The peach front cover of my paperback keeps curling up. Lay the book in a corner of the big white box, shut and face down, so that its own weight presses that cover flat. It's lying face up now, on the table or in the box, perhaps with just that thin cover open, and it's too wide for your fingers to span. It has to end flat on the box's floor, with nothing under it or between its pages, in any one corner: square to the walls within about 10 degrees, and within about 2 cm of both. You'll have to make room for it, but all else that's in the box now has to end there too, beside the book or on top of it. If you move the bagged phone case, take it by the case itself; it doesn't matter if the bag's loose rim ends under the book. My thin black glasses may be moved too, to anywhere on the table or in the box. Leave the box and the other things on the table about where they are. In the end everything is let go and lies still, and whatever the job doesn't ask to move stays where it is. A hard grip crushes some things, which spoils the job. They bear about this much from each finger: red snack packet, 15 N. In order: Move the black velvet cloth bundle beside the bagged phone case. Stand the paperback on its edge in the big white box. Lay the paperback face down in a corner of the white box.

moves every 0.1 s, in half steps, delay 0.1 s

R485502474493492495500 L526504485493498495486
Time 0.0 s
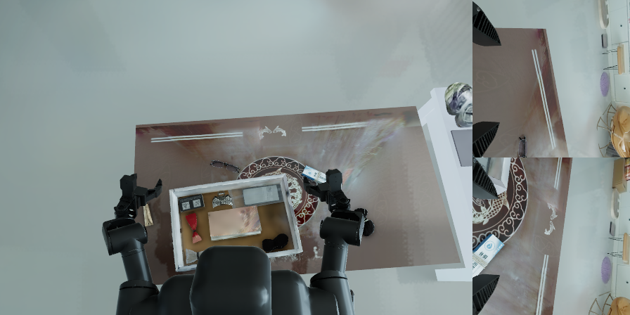C570 R578824354477561576596501529094e570782226 L412822350519557580597500477095e431784223

R472504447487484491500 L552506470484498490486
R468504447487484491500 L560502471486500489489e494498487
R470506446487484491500e555478467 L558500472486498489481e485496487
R464504439486482489500e564474467 L558506463481498489486
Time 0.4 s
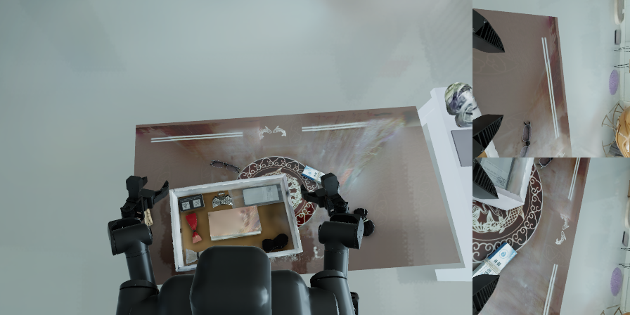C570 R573824345474568569593499537094e575781222 L421823345521564574598491480080e432784221

R472506442488484488500 L560502471486500489489
R464506444487484491500 L558502472486498489482
R466506439484482490500 L562504468482498486485e504500503
R467502445487484491500 L558500472486500489489e499500503
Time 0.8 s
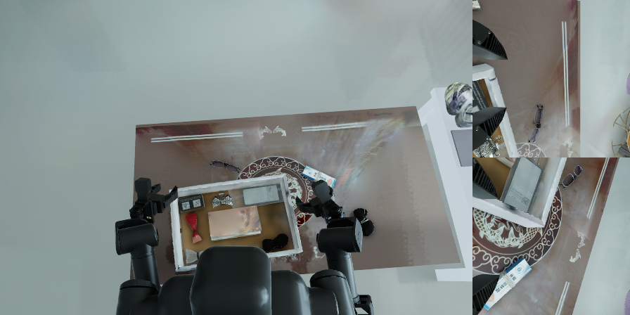C570 R567826334472576558588496548094e584777217 L432825338526571566597480484062e434784221

R467504445487484491500 L551500473487500491482
R463506438484482490500 L562502468485498487485
R467504445487484491500 L559500474485498487489
R467504445487482491500 L556500473485498487482
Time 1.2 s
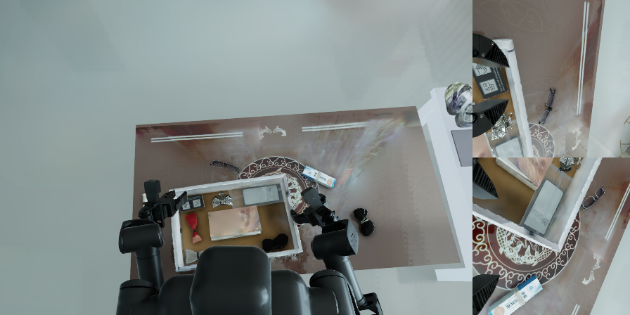C570 R561826322472584547581495558094e591773216 L444826331531576558595470488044e437785222

R466506439486482489500 L561502471489498487485
R477504460490488494500 L541500483490498494489
R479502470492490497500 L527502483488498494500e427494504
R477502456489488492500 L542502476480498492485e415494512
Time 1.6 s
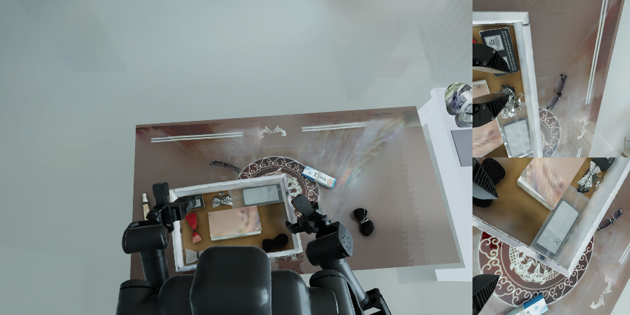C570 R556827312472589537575496566094e597770217 L454827326536577553592463491028e441785222

R467502445487484491500 L549502463477496489486e431496513
R467502449488484493500 L556498455475496485490e456496510
R482500471493490495500 L542494462479496488500e466496507
R484500476496492495500 L535496468481496489485e487498506
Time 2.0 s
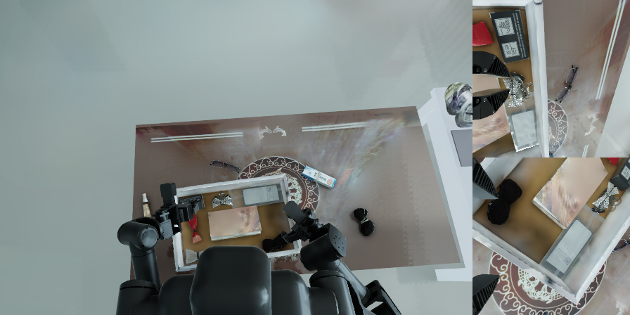C570 R551828303475593527568498573094e601768221 L462828322539579546591458495015e434785223

R485502474494492496500 L528500475485496492485
R483502475494492496500 L524504484490498494492
R488500479496494495500 L522502490495498494500e496500495
R489500481496494495500 L515502490e481498493
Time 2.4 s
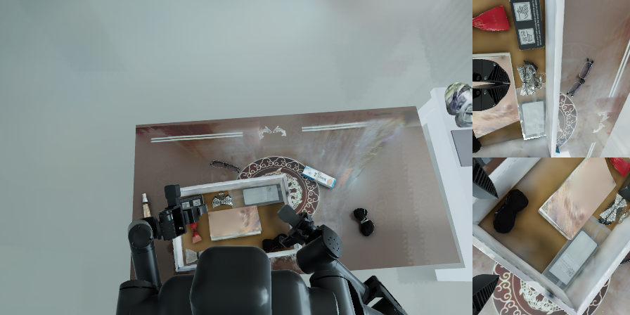C570 R548828299477595522564498576094e602768224 L468827318543581540588453501000e435785224

R486504480495496498500 L514506487495500498500
R486508480493496499500 L515504490495500498500
R490504483495496498500 L514502493496500495500e472496498
R490504485496496497500 L514500493e458494496
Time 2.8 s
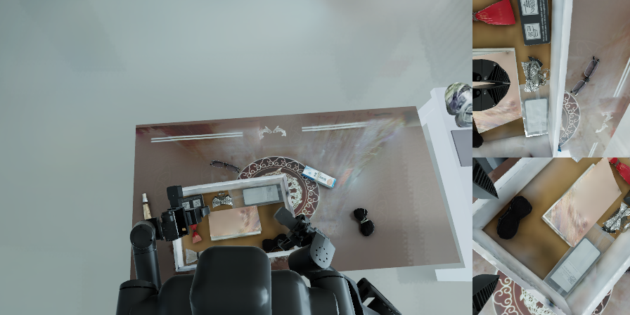C570 R547828295478596519562499579094e599770223 L471828316544581538587451503000e433785223

R491504486 L508508489496502500500
R497504493 L508504494
L500502500e487498500
Le486498498
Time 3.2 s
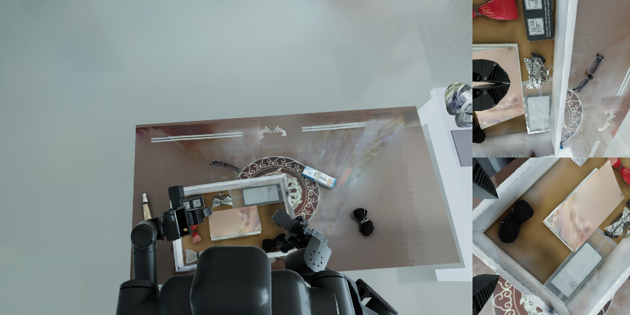C570 R545828293478596518561499579094e598771222 L472828315545581537586450504000e429784222

hold
hold
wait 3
R495510498491484500495
R489522496485470501495
